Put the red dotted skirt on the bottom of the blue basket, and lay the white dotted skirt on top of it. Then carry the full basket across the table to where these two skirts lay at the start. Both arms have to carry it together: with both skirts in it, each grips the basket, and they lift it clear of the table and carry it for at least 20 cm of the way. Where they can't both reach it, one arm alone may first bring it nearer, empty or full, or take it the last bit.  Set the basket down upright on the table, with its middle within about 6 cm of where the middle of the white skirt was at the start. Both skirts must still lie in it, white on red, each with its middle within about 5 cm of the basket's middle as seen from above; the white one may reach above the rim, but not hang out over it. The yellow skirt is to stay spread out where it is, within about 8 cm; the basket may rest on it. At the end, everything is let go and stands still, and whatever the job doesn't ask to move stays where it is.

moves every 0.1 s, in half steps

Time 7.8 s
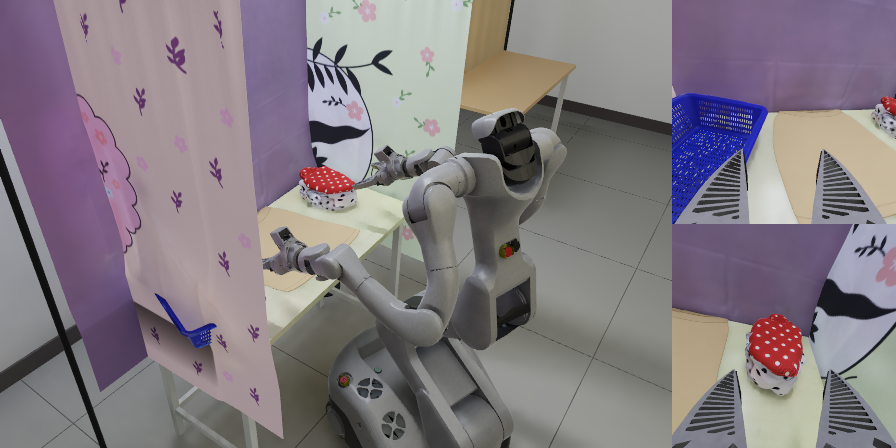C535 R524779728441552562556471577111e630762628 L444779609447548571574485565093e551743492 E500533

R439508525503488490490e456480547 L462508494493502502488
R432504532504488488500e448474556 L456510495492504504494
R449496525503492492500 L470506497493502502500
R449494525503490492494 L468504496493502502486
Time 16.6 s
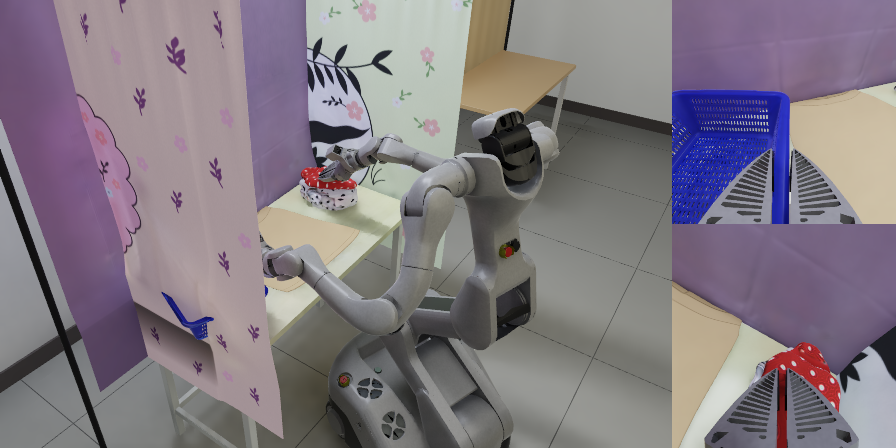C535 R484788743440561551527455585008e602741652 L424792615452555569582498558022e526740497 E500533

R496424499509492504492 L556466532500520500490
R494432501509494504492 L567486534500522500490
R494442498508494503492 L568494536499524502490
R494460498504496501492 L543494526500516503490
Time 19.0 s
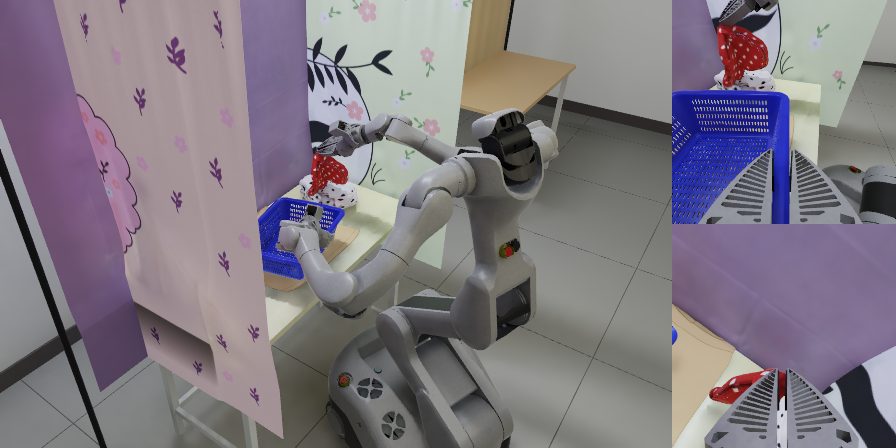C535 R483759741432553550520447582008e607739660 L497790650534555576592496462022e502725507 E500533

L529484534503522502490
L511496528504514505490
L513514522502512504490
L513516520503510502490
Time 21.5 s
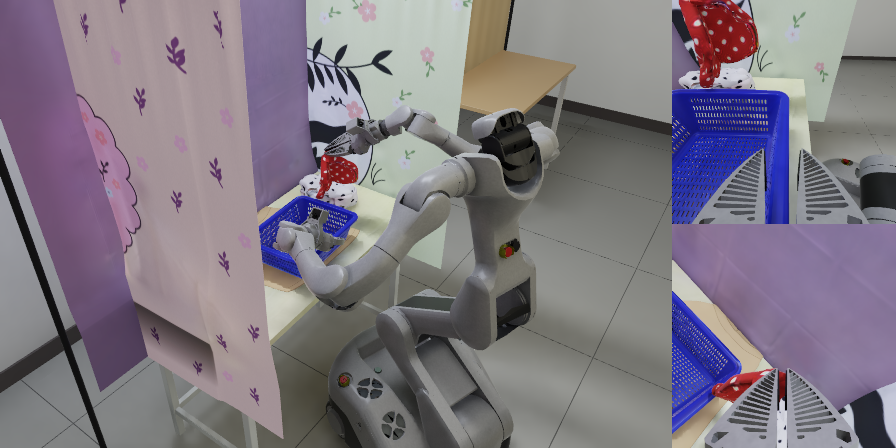C535 R491751723420553529496447585008e624742665 L502797656542555572586499450043e497728516 E500533

R511490441498476499492 L482446477
R506488438498474499492 L484438468
R506494462498484499492 L495466476
R492496460498486499492 L493484472498492499500
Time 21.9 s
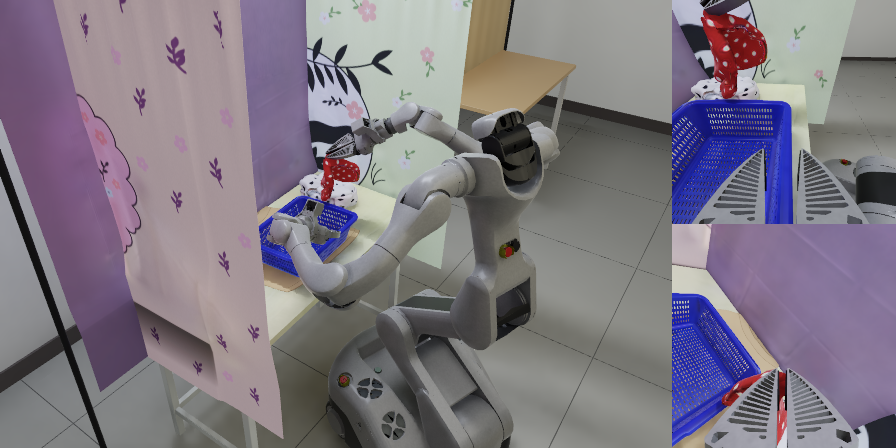C535 R492749714417553518485448584008e629741667 L498788652542555572587500450043e497723513 E500533

R478498439498480499492 L483482463500482497500
R469496427498476499492 L486490452498478496500
R479496455498486499492 L501502466498486496500
R478496456498486499492 L503508470498486496500
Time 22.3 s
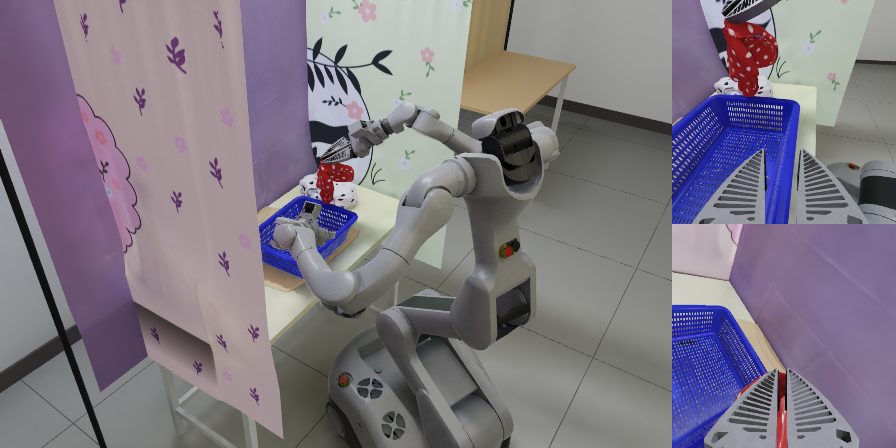C535 R487749703416554507473449582008e627740668 L493784645531554578593500462043e504722502 E500533

R470500440497482498492 L488500469500480497500
R464498431496480499492 L491504461500476497500
R474496454497486500492 L500508473500484497500
R474498454498486499492 L500508473499486494500
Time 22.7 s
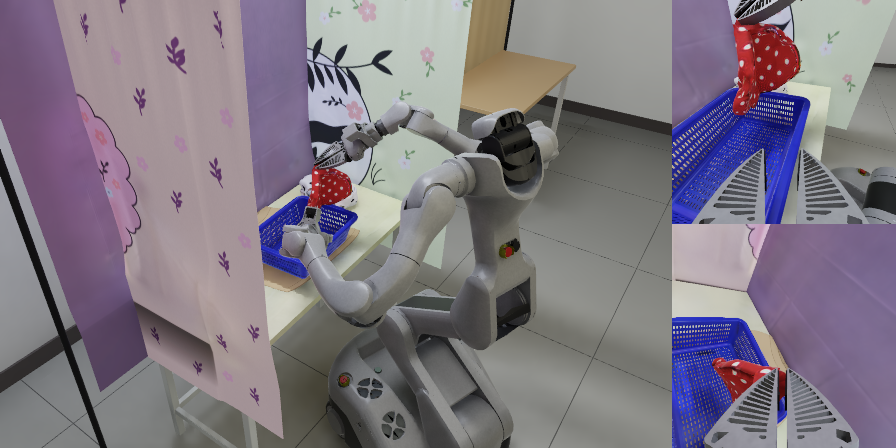C535 R481749692417555496464450579008e623739668 L490784640521554582597500475043e512723494 E500533

R468500442497482498492 L486500472500480497500
R463496433496480499492 L487502468500476497500
R473494455497486500492 L497502478500484497500
R476496452498486499492 L497502480500484497500
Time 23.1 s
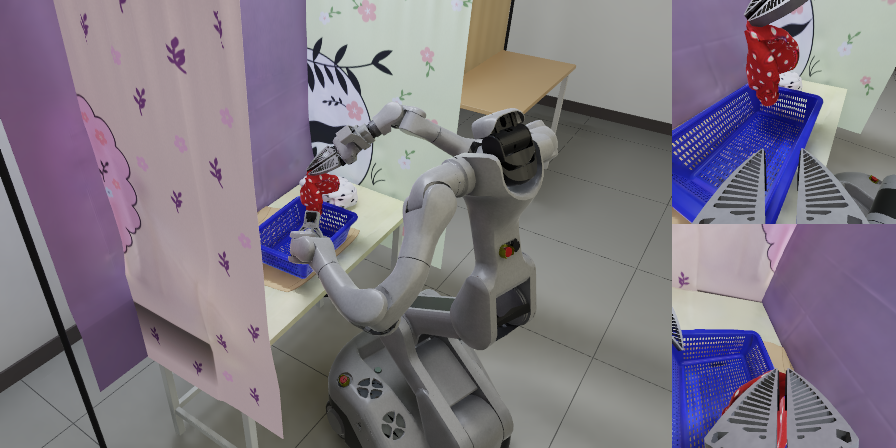C535 R475749682418555486455452575008e617737668 L486783635509554584599500489043e519724489 E500533

R470500440497482498492 L487498480501480498500
R462496430496478499492 L487500478502476497500
R474494454497486500492 L492500484500484497500
R476504455498488499492 L493500485500484497500
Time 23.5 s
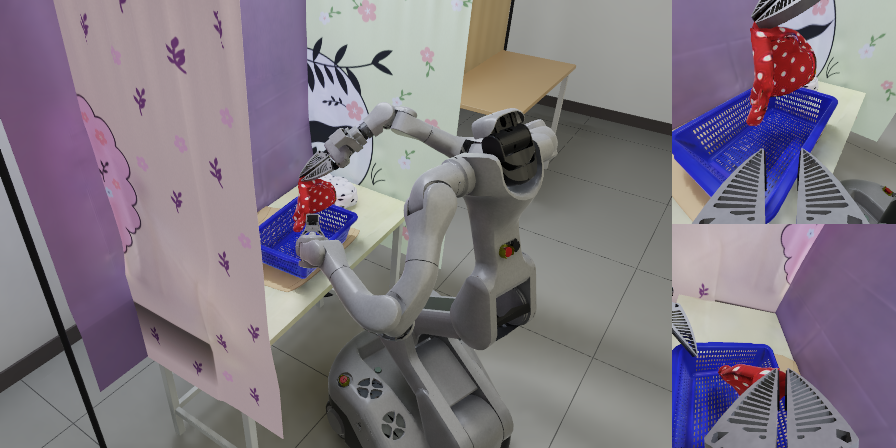C535 R470749671421556476446454570008e612735667 L483783632498554584600500503043e527726486 E500533

R470516443498484496492 L485498484501480498500
R464518434498482496492 L484500481501476498500
R476506458498488499492 L491500488501484498500
R480522463497490498492 L494498491501486498500
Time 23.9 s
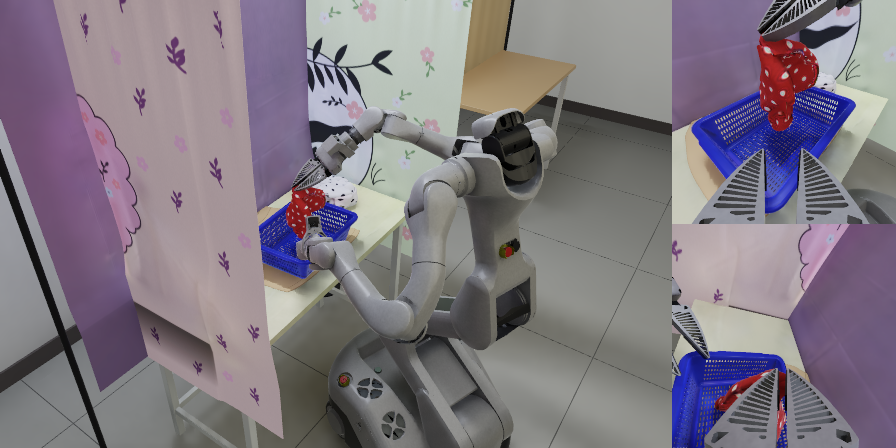C535 R464753661424557468439456565008e606733665 L479783629486553584599500516043e534729484 E500533

R478544459499490494492 L486498489501480498500
R476552452499490494492 L487500488501476498500
R484528471500494497492 L495500494500484497500
R485536479501496496492e488492496 L494500495500486497500
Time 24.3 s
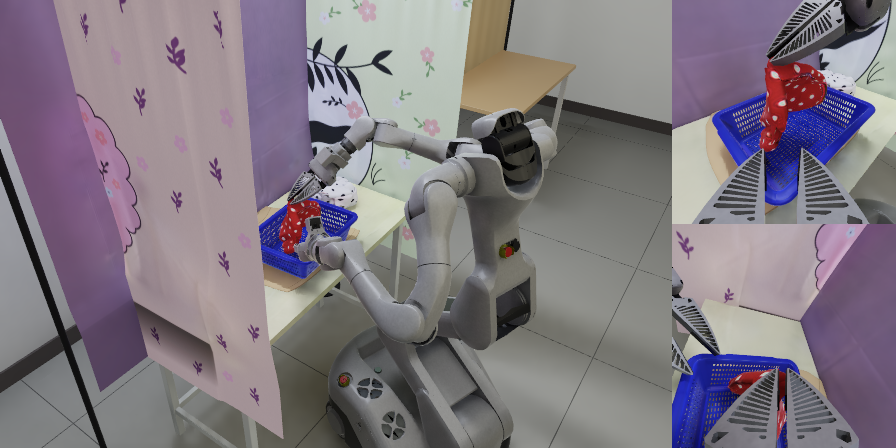C535 R461762654429560463433458562008e602733662 L475783627475553581595500530044e540732484 E500533

R484554478502496494492e484494491 L485498494501480498500
R481560476502496494492 L483496493503476500500
R486540482 L492496497503484500500
R496544492500496497492 L485496497501482498500
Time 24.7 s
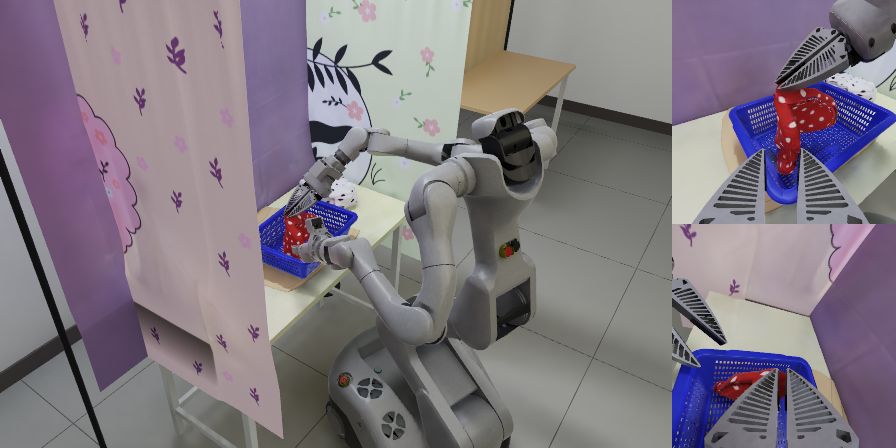C535 R458773650432562462430460560008e599732659 L472783625464553577590499543044e545737487 E500533

R503562500499496494492 L476496492500474500500
R504560501500498493492 L482494497503478500500
R517544520499498494492 L480494497503476500505
R532538544496500495492 L474496495502472501505
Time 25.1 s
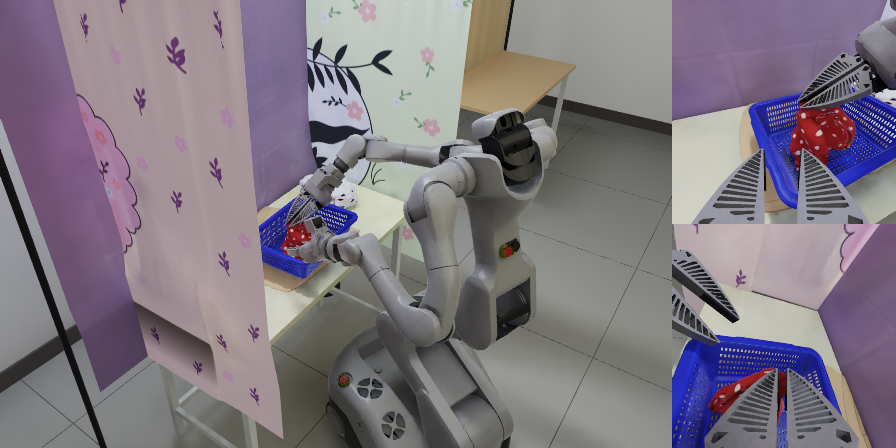C535 R460782652435564460428463558008e598732658 L467783624450552569581499559046e550743492 E500533

R534534548496502495492 L477492498502476501500
R537536547496502495492 L478492496502476501500
R542542551496502492492 L475494497502472501500
R537534547496502495492 L478494499503476500500
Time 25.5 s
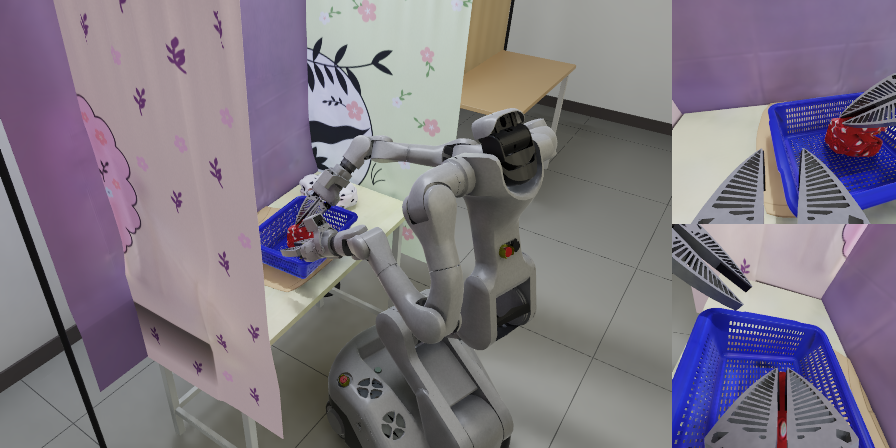C535 R467788660436565459427466559008e600733660 L463783623439552560570500571047e555750500 E500533

R533542519495500494492 L477492498503476500500
R531552498493500490492 L475494497500474500500
R528554489493502490492 L478496499501476498500
R521544481495502494492 L487496501503488500500
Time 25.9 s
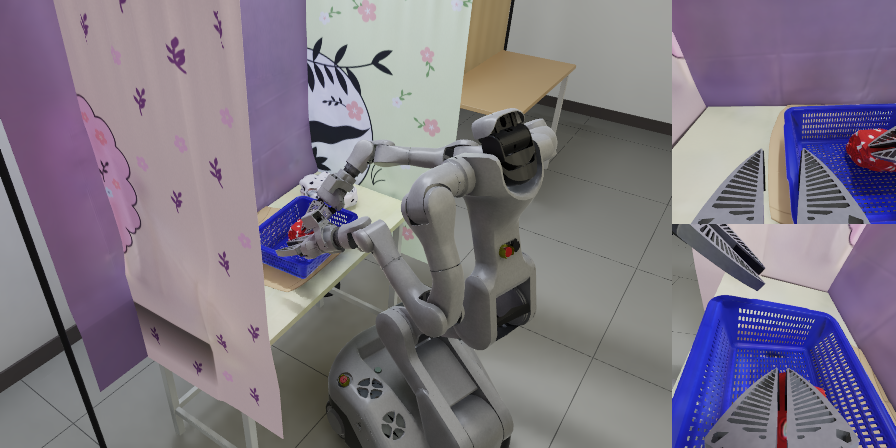C535 R472796660439566456426472560008e601734660 L458782622430552549557499582047e559757511 E500533

R517538480495500494492 L496498502
R515534483496502492492
R509526484496502495492
R506520485
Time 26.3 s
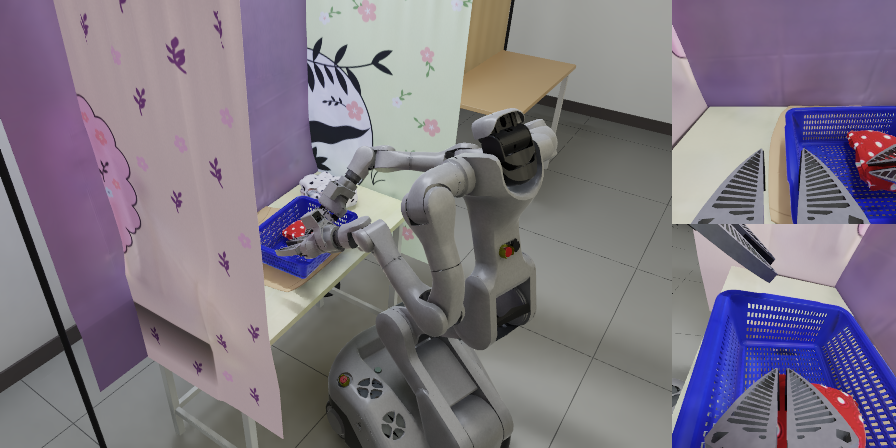C535 R474801657441567455425475561008e602736659 L457782622429551549556499583047e559757512 E500533

R506516489498500496492e505498506
R506514489e504496508 Le489498494
R502504504 Le488498493
R503508500
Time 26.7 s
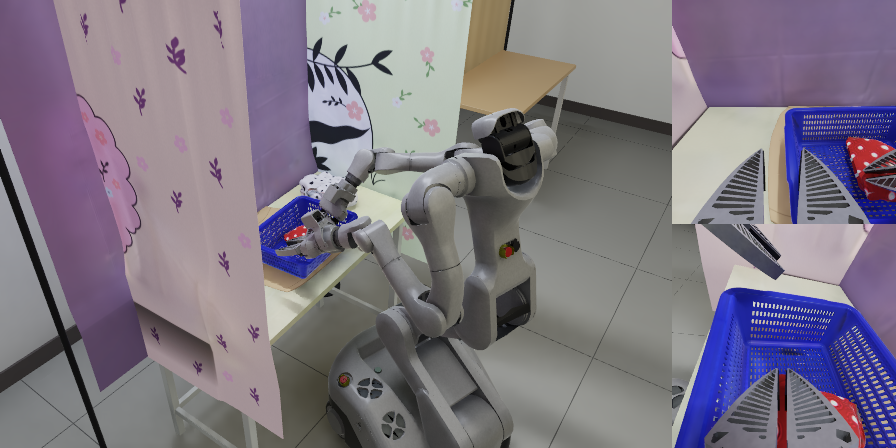C535 R475803655442568454424477561008e603736659 L457782622429551549556499583047e558757511 E500533

R504512495497502498492
R504512495
R502506497
R502504497
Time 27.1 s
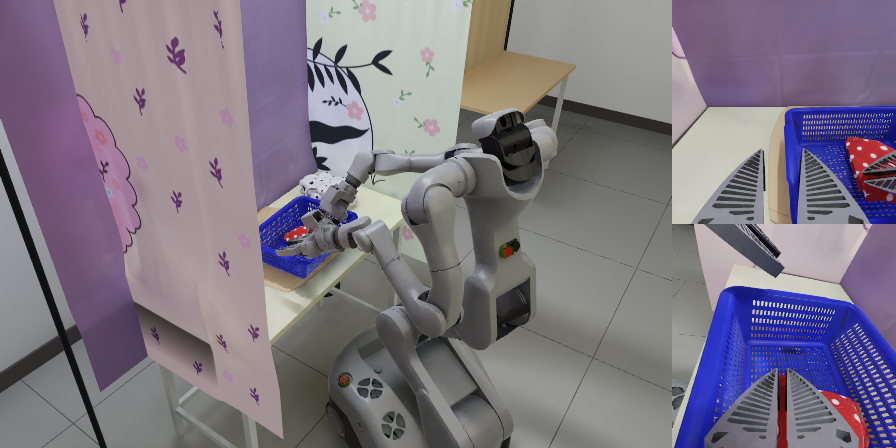C535 R475804655442568454425478562008e603736659 L457782622429551549556498583047e558756511 E500533

R502504497
R502504497
R502504497
hold
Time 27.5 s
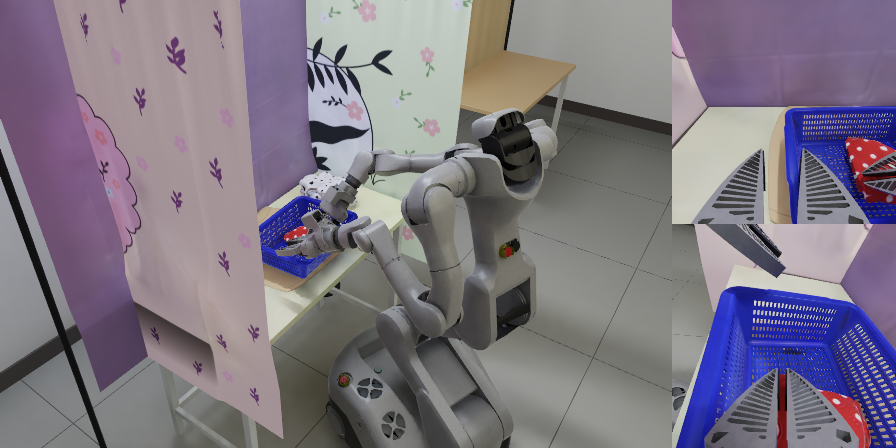C535 R475805655442568454425478562008e603736659 L457782622429551549556498583047e558756511 E500533

hold
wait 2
R494500491
R490502480
R488500476
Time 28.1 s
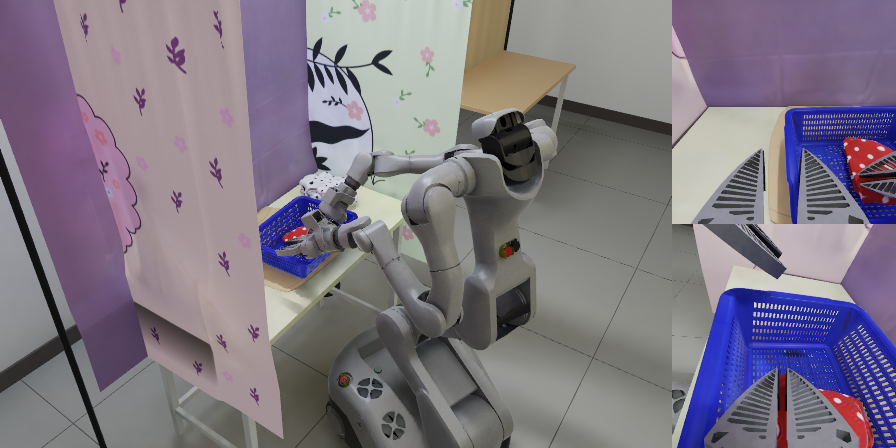C535 R474805652442568454425479562008e602736658 L457782622429551549556498583047e558756511 E500533

R490500480
R492500484
R492502487
R494502488
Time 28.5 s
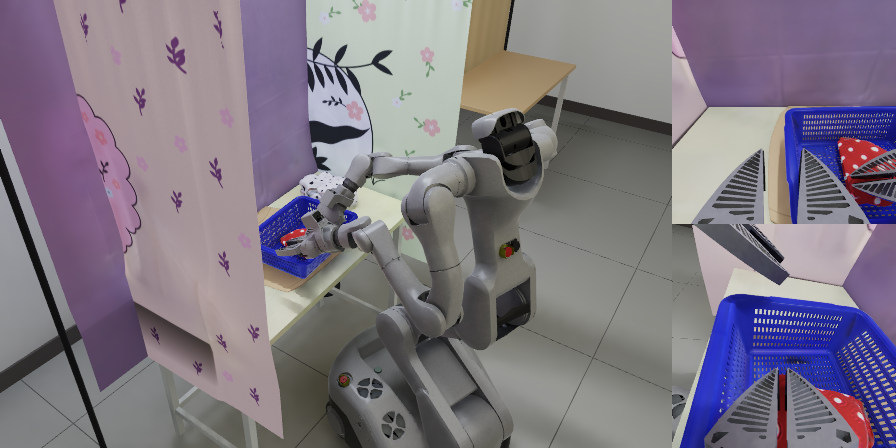C535 R473805649442567454425479562008e602737657 L457782622429551549556498583047e558756511 E500533

R494502491
R494502491
R494500491
R498502496
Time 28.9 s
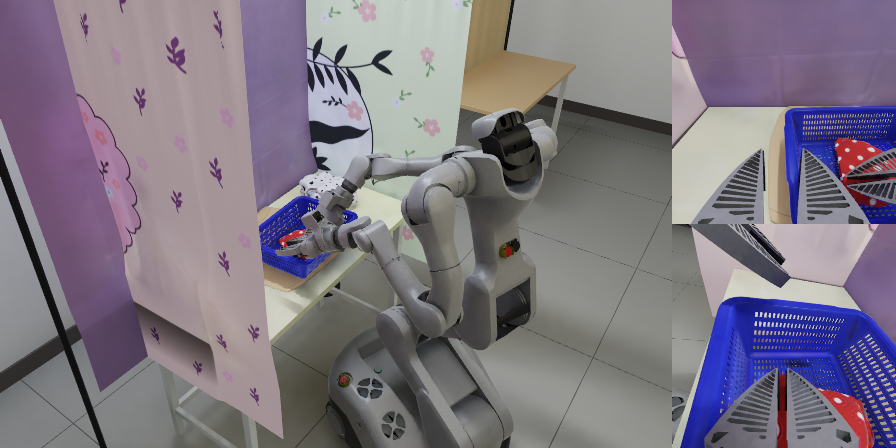C535 R472805648442567454425479562008e601737656 L457782622429551549556498583047e558756511 E500533

hold
hold
hold
hold
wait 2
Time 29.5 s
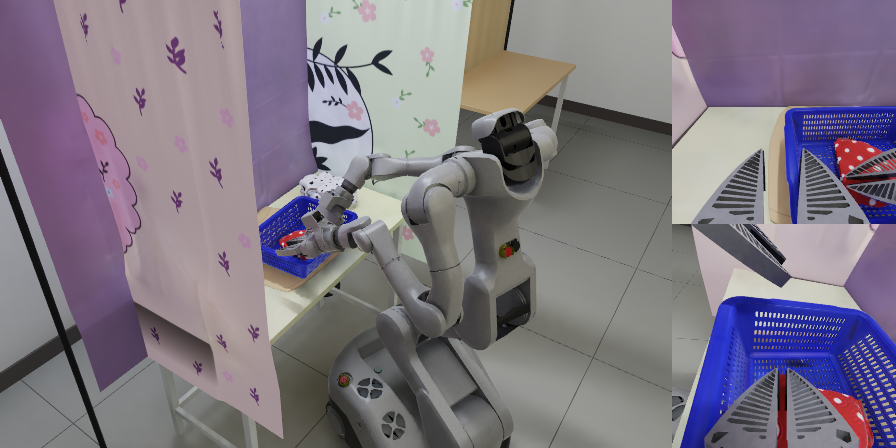C535 R472805648443568454425479562008e601737656 L457782622429551549556498583047e558756511 E500533

R498500499500500500528
R498500499500500500528
R500500500500500500522
hold
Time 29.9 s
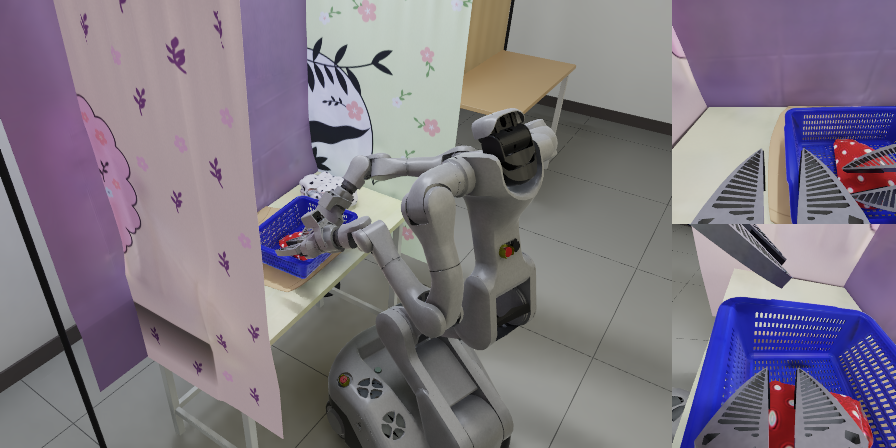C535 R472805647443568454425478562035e601737656 L457782622429551549556498583047e558756511 E500533

hold
hold
hold
hold
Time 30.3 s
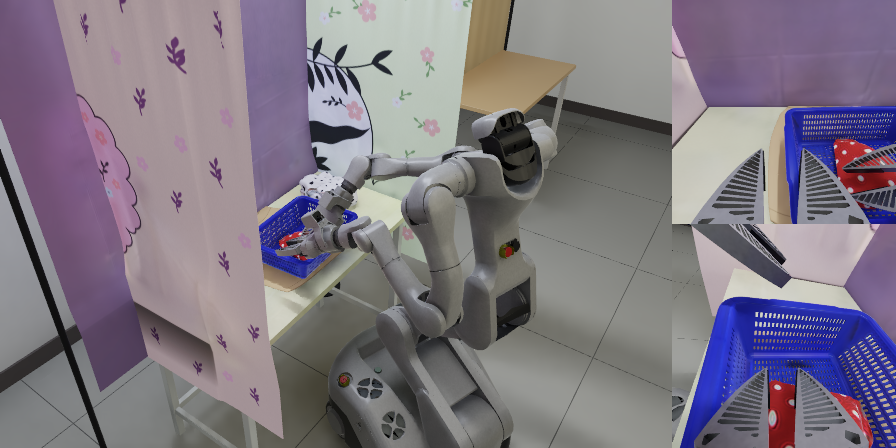C535 R472805647443568454425478562035e602737657 L457782622429551549556498583047e558756511 E500533

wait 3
R509476519503504502500 L499500502
R517452535504508505500 L496500505
R522444548504510508500 L495500506
R516466532502508504500 L496500505
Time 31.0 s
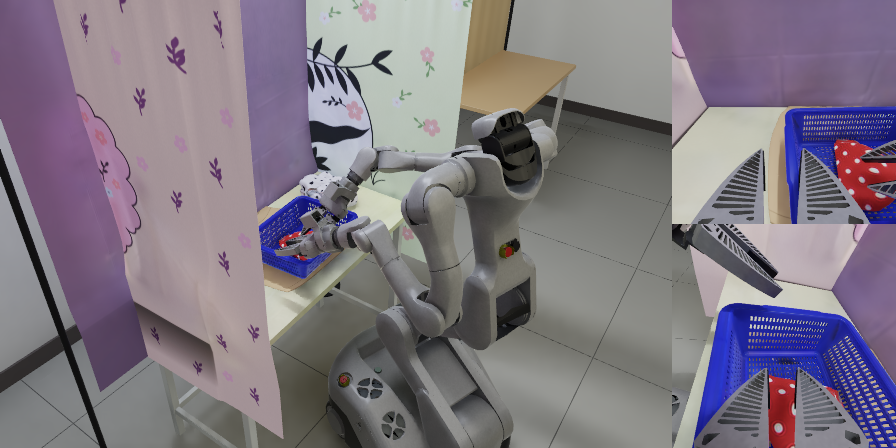C535 R474797653438567458428474565035e609739661 L457782623429551549556498583047e557757511 E500533

R517466530502508504505 L498500506
R518450536502510507505 L497500508
R522444544502510507500 L496500509
R515466526500506503500 L498502506
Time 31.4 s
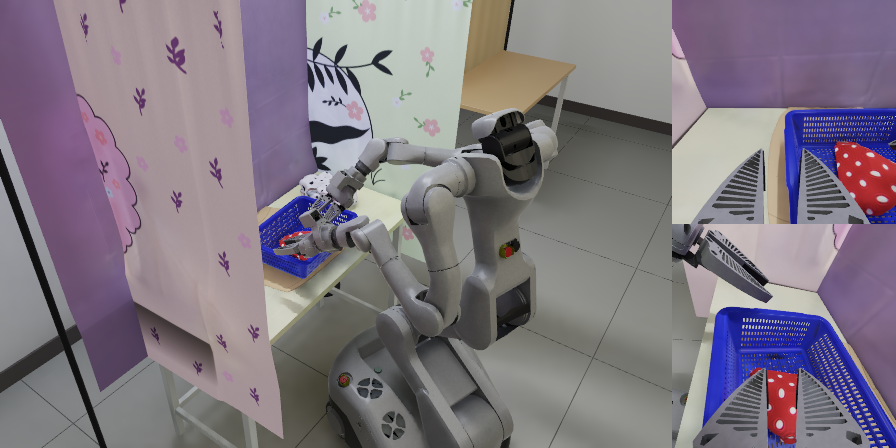C535 R478789660434565463433470568039e616739665 L456782624429551549556498583047e557757512 E500533

R516468532502510504508 L500502507
R520458544504514505508 L500504507
R524456555504516505500 L498504509
R517474535500510503500 L500502507e484500501
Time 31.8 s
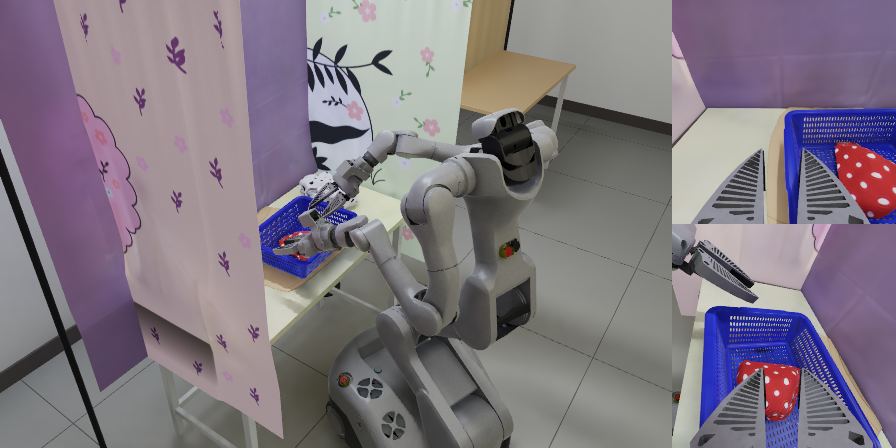C535 R481781669428564472440465572046e623740668 L455783624429551549556498583047e556758513 E500533

R518486540502512501514 L500500507e483500500
R519486559503518502514 L495498506
R522486571503522502508 L494498508
R515494543502514501500 L497498508
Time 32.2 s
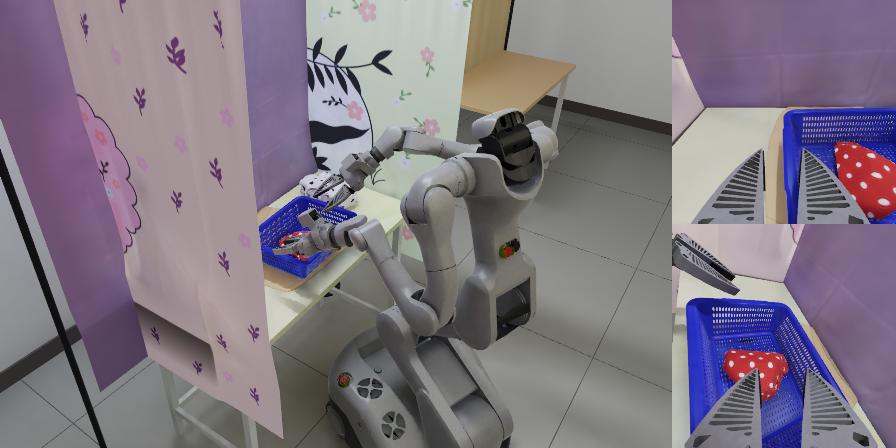C535 R485778680425563481449463578059e628740669 L455783625429551549556499583047e554758513 E500533

R514496545502514501516 L497498508
R518492563503518502516 L497498508
R523494574504522501509 L497500510
R516498546503514500500e509510492 L498500509
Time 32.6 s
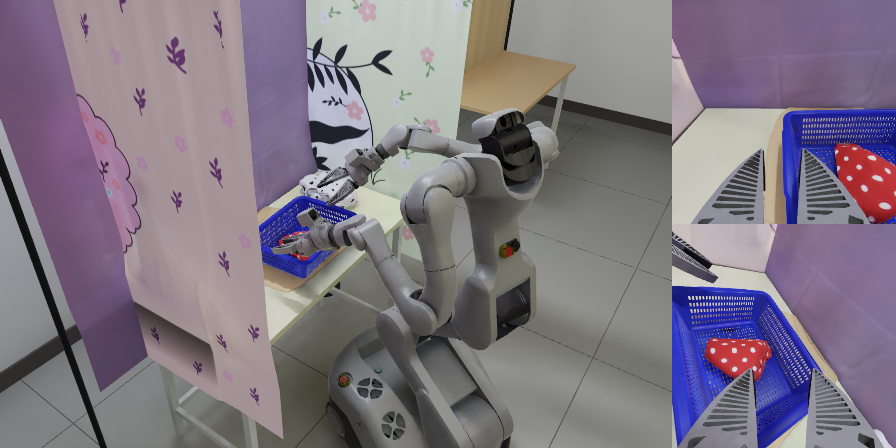C535 R488776692423563492460460582074e631741668 L454783626429551549556498583047e553758514 E500533

R512500548504516501513e505514486 L498498506
R513504557503522502512 L497498508
R514504565504524501507 L497500508
R513510567506526499507 L496502509e482500504
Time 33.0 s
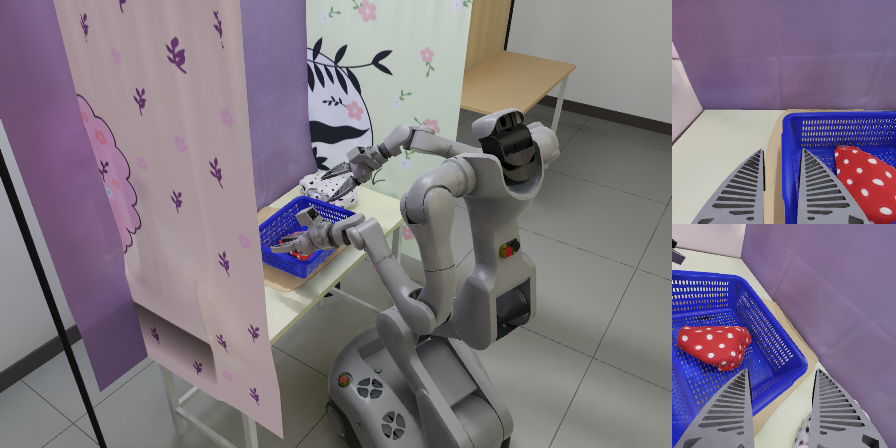C535 R491777704422562506473457586086e632744666 L453783627429551549556498583047e552758515 E500533

R509510572507530500506 L497504510e480500503
R506510552506524502500 L496500509
R502516548506524502500 L496498509
R499522562507530500500 L496498512
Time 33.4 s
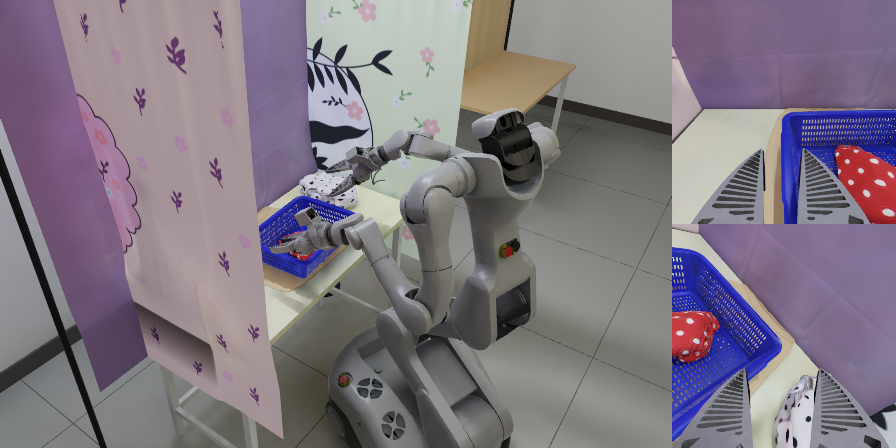C535 R492780717425561525490451587090e630746663 L452784628429551548556499583047e550758515 E500533

R499518542504522498500 L497496510
R495524536506522499500 L496498512
R494528555510532500500 L494500511
R494528528504520498500 L498500509
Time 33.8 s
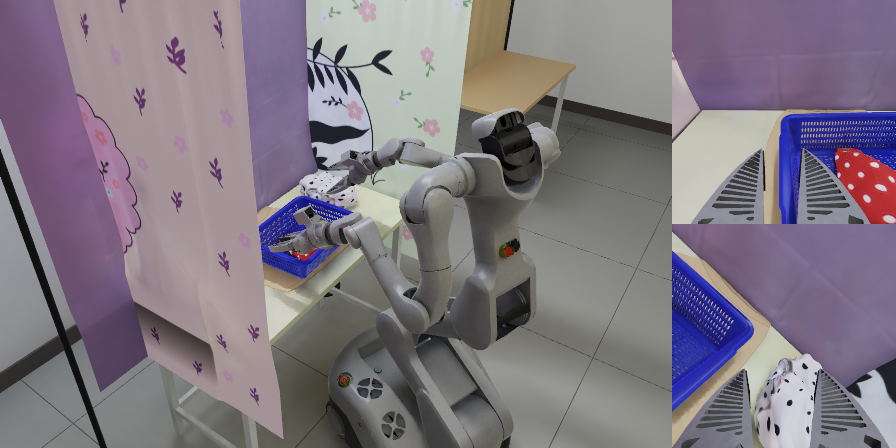C535 R492784727431559542506446584090e623748657 L451784630429551549556498583047e549759517 E500533

R492524521503518500500 L498500509
R495522541506522499500 L497500510
R493526532504522498500 L496498509
R494514518503512500500 L498500506e484498501
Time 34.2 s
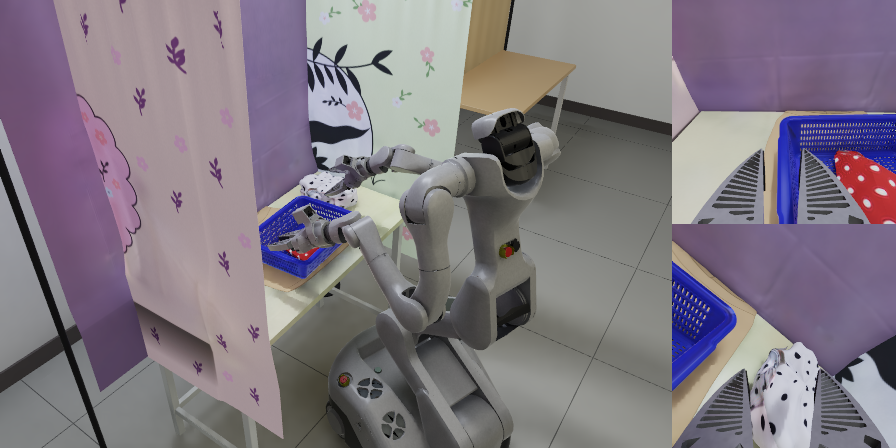C535 R492789734438558553516443581090e616749652 L450784631429551549556498583047e548759518 E500533

R492506514502510501500 L501502506e484498498
R496506522504512501500 L498498506
R496508519503512500500 L498498506
R497508515502510501500 L498498506
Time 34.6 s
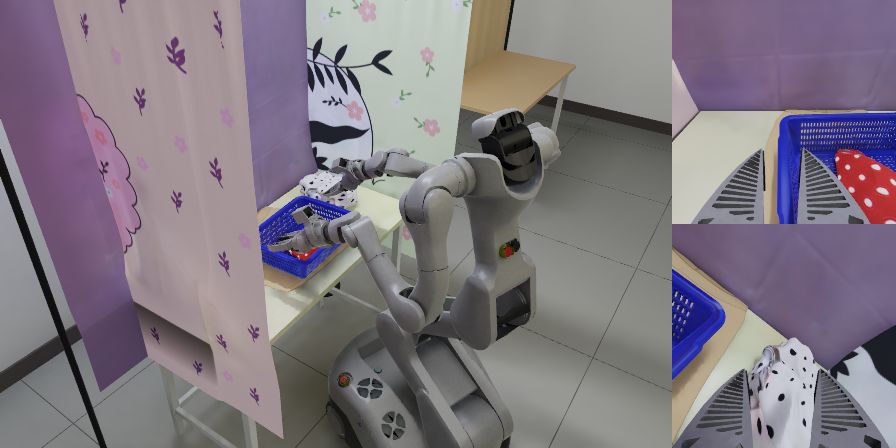C535 R492791738443557559522441578090e612749648 L450784631429551548556499583047e546759517 E500533

R497502515502508501500 L500498507
R496502512 L501496506
R496502512502506501500 L501496506
R497498515502506501500e481496486 L501498506
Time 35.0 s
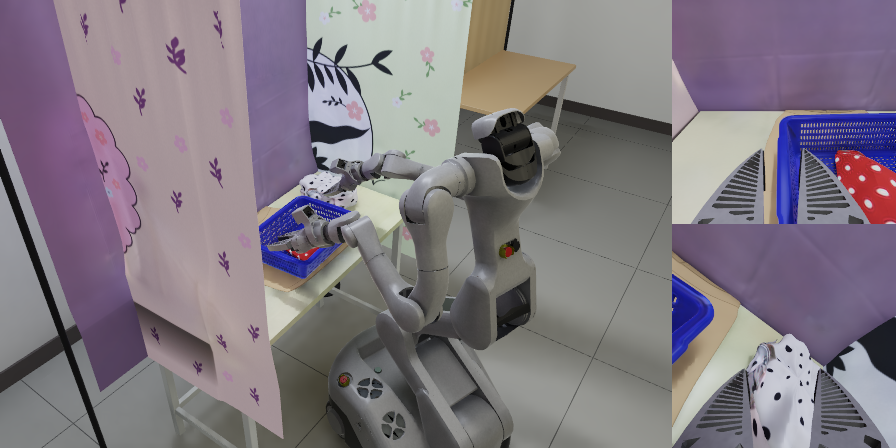C535 R492792740446556563526440576090e609748647 L450784631429551548556499583047e546759518 E500533

R494500508502506501500 L501498506
R496506502
R496504499
Le490498500
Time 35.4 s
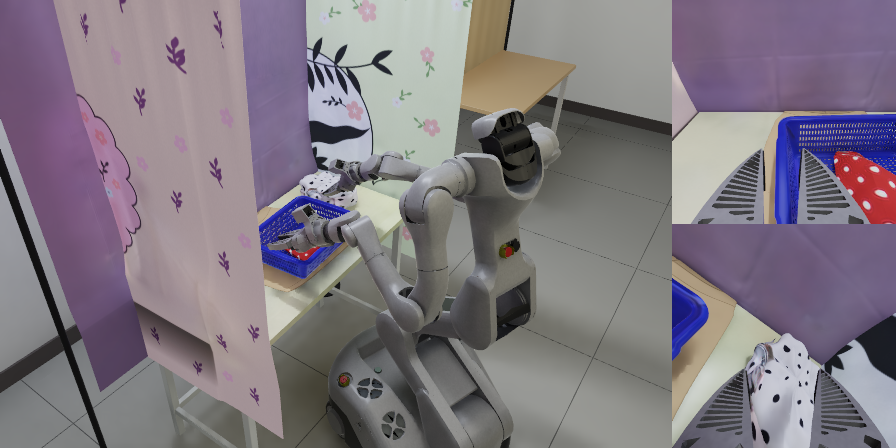C535 R491793741447555564527439575090e607748645 L450784632429551549556498583047e546759518 E500533

Le491498498
R499496502
R499496502
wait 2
R489522504 L495522504
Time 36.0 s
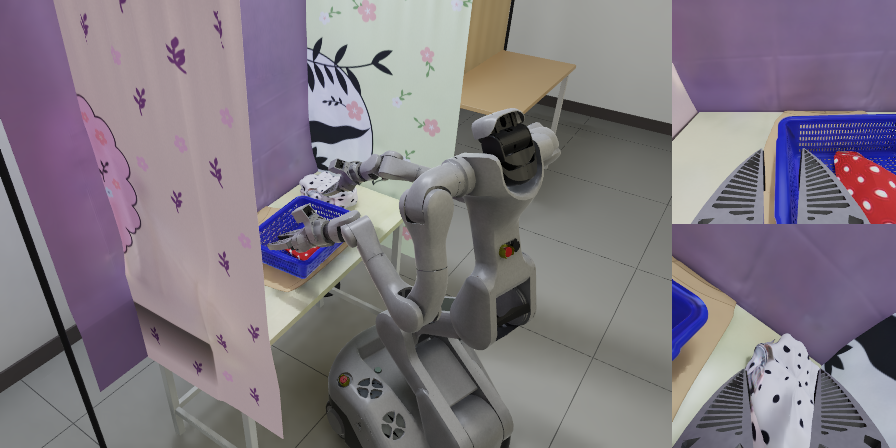C535 R491793741447555564527439575090e606748644 L450784632429551549556498583047e545759517 E500533

R481540509 L490540507
R478544506 L488544503
R484524501 L493526500
R487518501 L494520498
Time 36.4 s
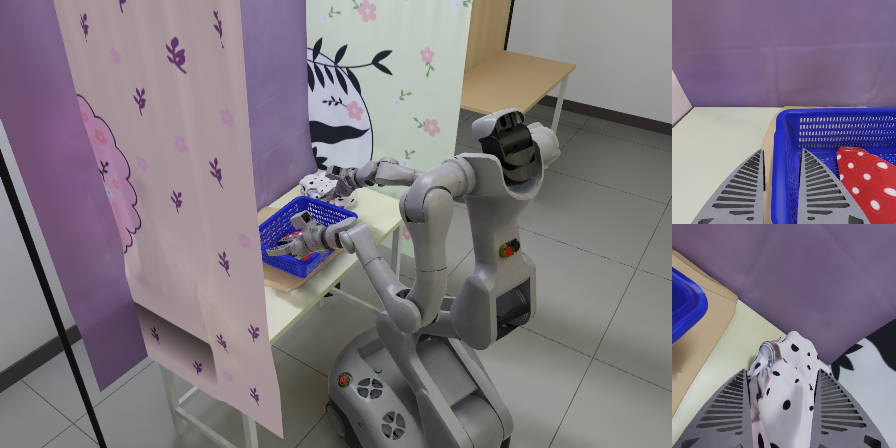C535 R488800743447555564527439575090e603746643 L448790634429551549556498583047e544758516 E500533

R488520503 L493522500
R487522501 L493522500
R487516501 L496518499
R490512500 L496514499
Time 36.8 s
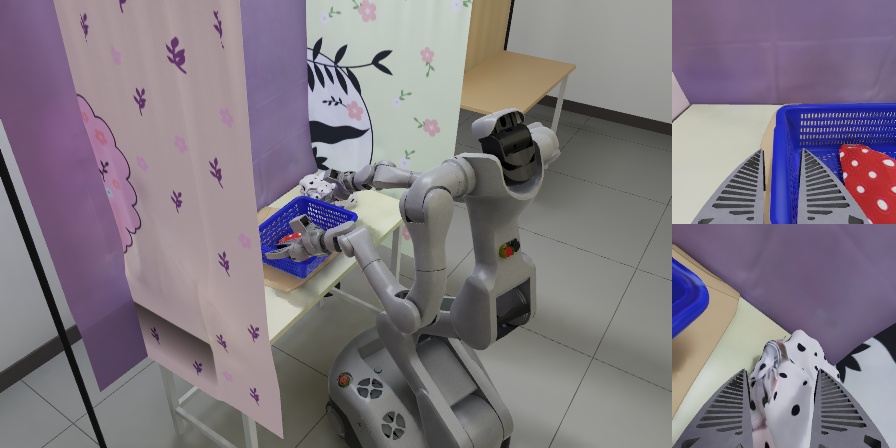C535 R486804743447555564527439575090e600744642 L447794634429551549556498583047e543758516 E500533

R492510501 L496512499
R494510501 L496510499
R494510501 L496510499
R493510500 L496510499
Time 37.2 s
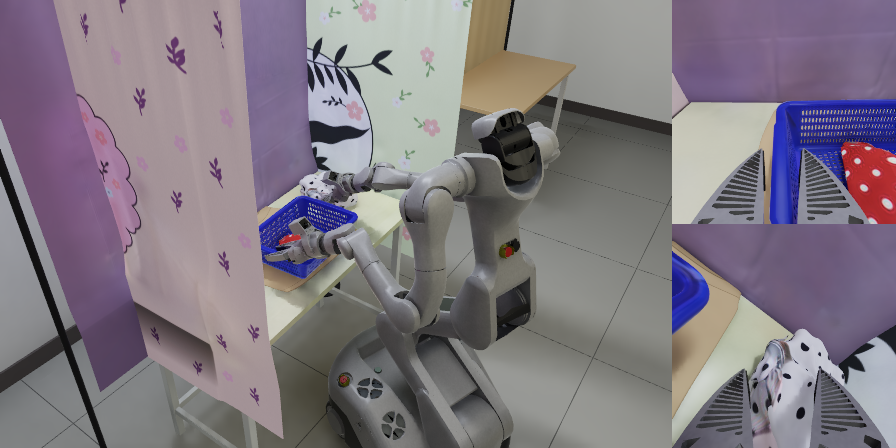C535 R485806744447555564527439575090e599743642 L447797634429551549556498583047e543758516 E500533

R493506500 L497508500
R496502499499498502460 L498504499499500502460
R497500500500498500460 L498500499499500502460
R500502500498500499460 L497500498500500500471
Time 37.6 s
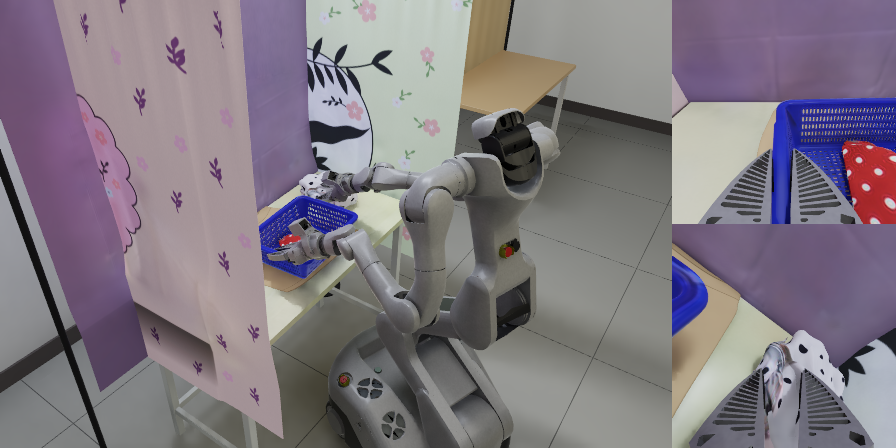C535 R484806744446554564527439574044e598743642 L447798634429551549556498583023e543758516 E500533

R502506497498500499460 L498500499500500500477
R504508495498500499460 L498500499500500500477
R505512496497500498480 L500500497500500500477
R507514498497500498488
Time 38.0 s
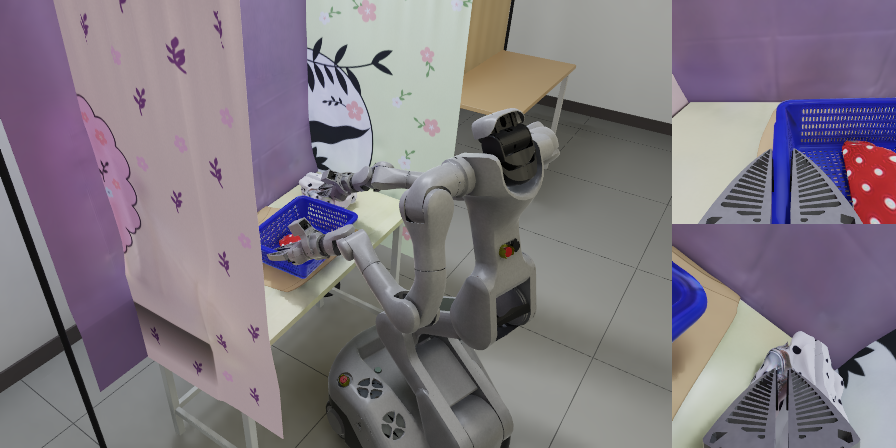C535 R483805744446554564527439575013e598743642 L447798634429551549556498583023e543758516 E500533

R507512498498500499488
R505510496498502499488
R505510496
R505510496
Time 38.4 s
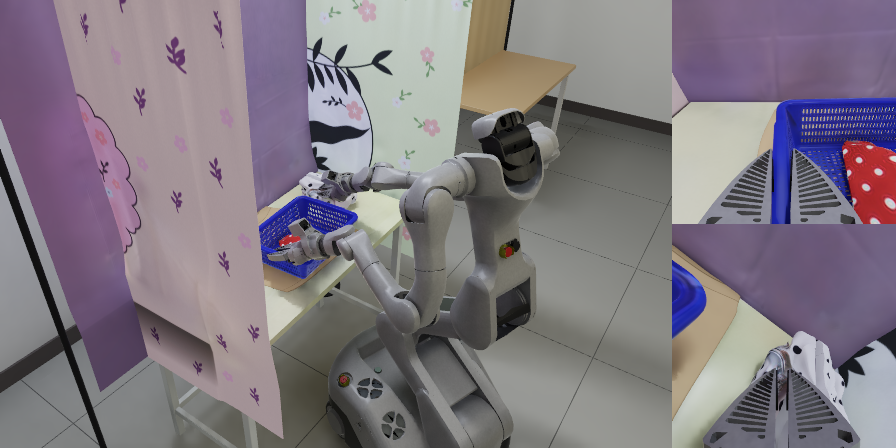C535 R484805744446554564527439574012e598742642 L447798634429551549556498583023e543758516 E500533

R504508498
R504508498
R504508498
R504508498
R504508498
R504506498
R504506498
R504506498
R504506498
R504506498
R504506498
R504506498
R504506498
R502458494496496502490
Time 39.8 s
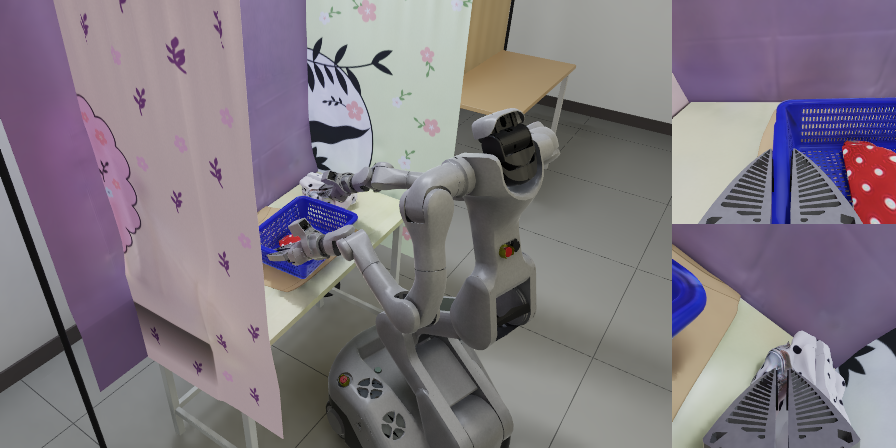C535 R484805744446555563527440575012e599743643 L446798634429551549556498583023e543758516 E500533

R500410490495490504490
R495376496498488509490
R496370499501490508490
R494368501501490508490
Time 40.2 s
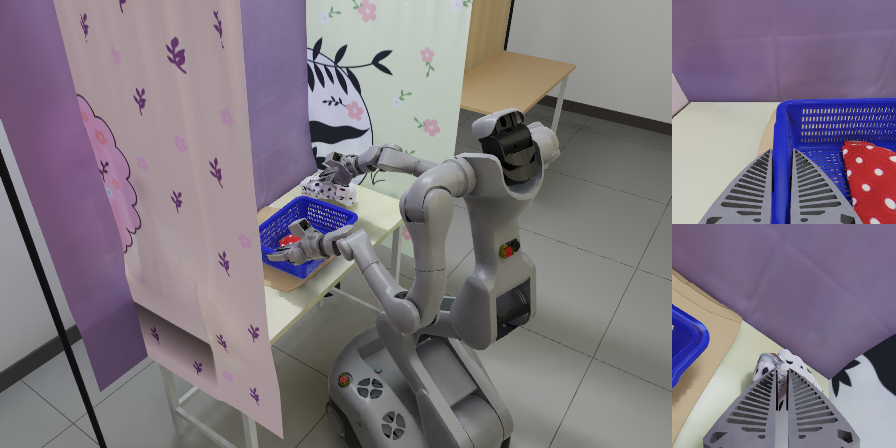C535 R484785740440556556523445580012e605744650 L447798634429551549556498583023e543758516 E500533

R492362501500490510490
R498364493500486510490
R503364485501484508490
R521384465502474507490
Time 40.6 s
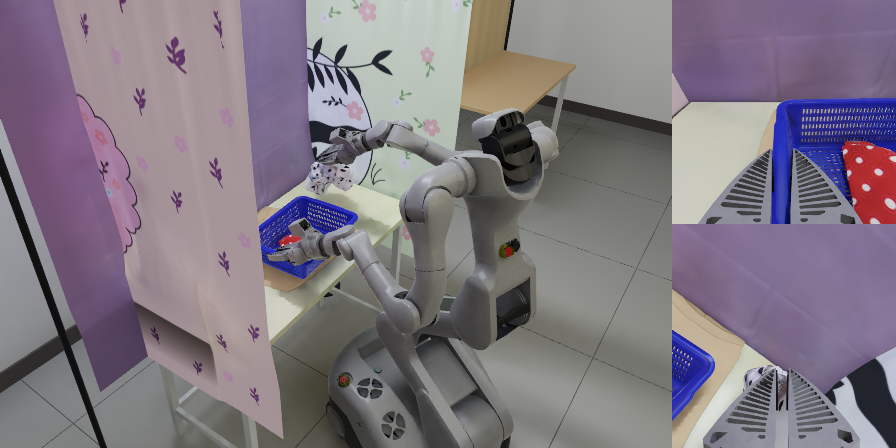C535 R485763735431555547516448584012e611741659 L447798634429551549556498583023e543758516 E500533

R533402445504466505490
R538428446505466504490
R534448448506470502490
R528462456504476501490e548502516
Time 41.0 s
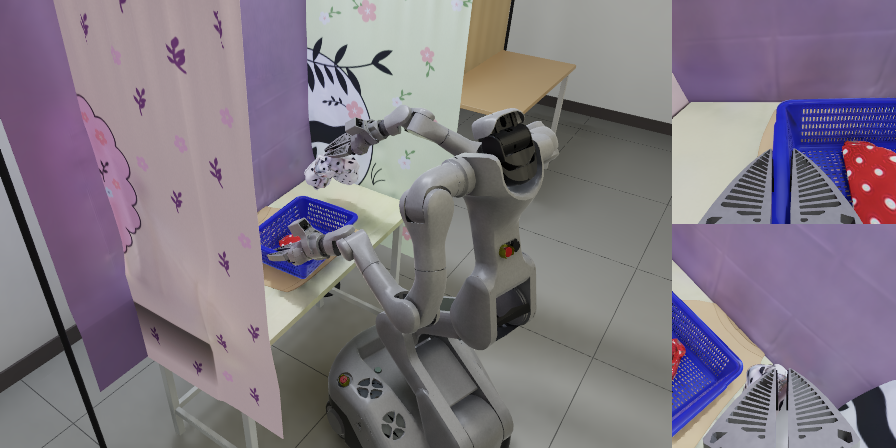C535 R491751723422554530497449586012e624740668 L447798634429551549556498583023e543758516 E500533

R514466448502474501490e533498512
R502468437502470501490
R499472444503474502490
R485476449503476502490
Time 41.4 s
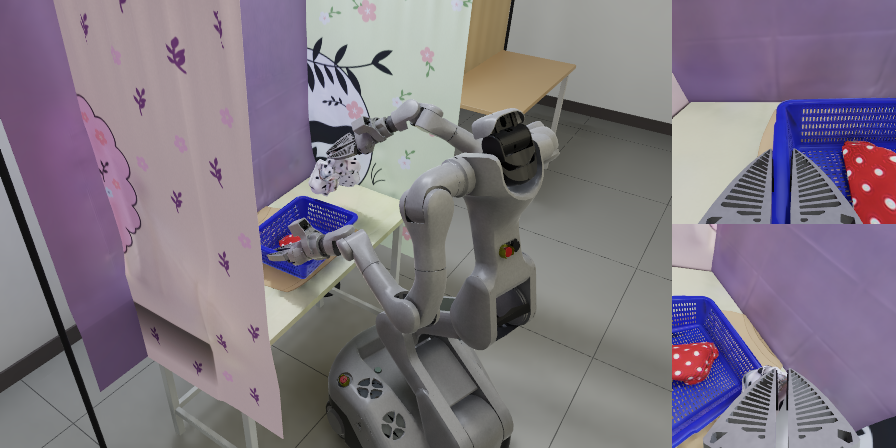C535 R492748711418555514481450584012e629739670 L447798634429551549556498583023e543758516 E500533

R471480441500476503490
R463482435499474502490
R474482458502484501490
R471482461502484501490
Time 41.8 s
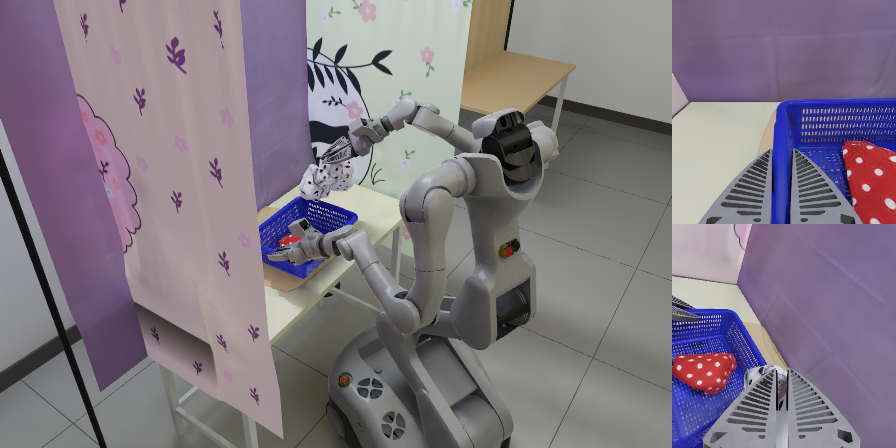C535 R487748700417556502469452582012e627737671 L447798634429551549556498583023e543758516 E500533

R466486445502478501490
R459484435500474503490
R469482455500482503490
R468482456500482503490
